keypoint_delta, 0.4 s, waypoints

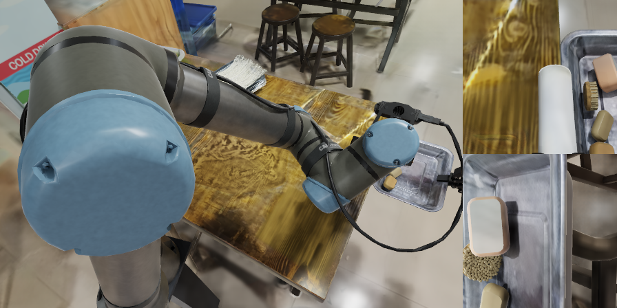R 504 761 431, -69 54 48, 45 84 -30, 11. L 290 600 435, 33 78 53, 85 0 -53, 18. Camera 743, -11 78 61, 99 14 0

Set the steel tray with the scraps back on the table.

R498443501505509496496491502 L494502521485500509515500490
